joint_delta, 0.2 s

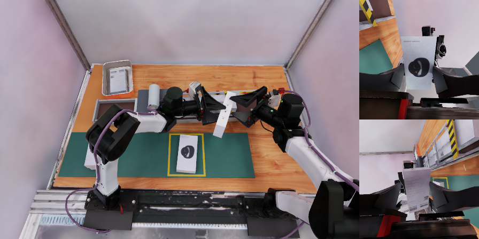R joints 2 69 36 13 -40 72, 331 -161 214, 71 66 -26, -13 -24 -96, 85. L joints -38 112 60 51 43 -90, 308 -106 202, 18 -98 -3, 3 -2 100, 79. Camera -111 20 855, 50 4 -86, 5 -100 -2

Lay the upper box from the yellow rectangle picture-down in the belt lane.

R505511488537512503501 L500500500499500500488
